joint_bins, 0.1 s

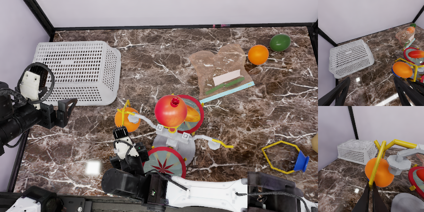R joints 87 133 100 3 60 28, 208 159 154, 90 34 -26, 34 -94 -4, 6. L joints -15 51 63 -47 4 3, 269 313 291, 76 -28 -59, -35 -94 0, 93. Camera -6 -5 850, 41 8 -91, 4 -100 -7

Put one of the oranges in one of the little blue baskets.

128 128 128 128 128 128 0 128 128 128 128 128 128 251
